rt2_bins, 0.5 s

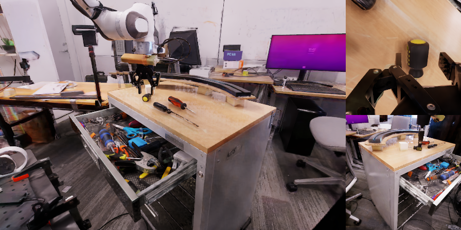R 640 128 40, -2 0 -100, -54 84 1, 53. Camera 177 -492 263, 66 64 -40, 69 -72 0

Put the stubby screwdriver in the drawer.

0 128 128 117 127 127 125 97
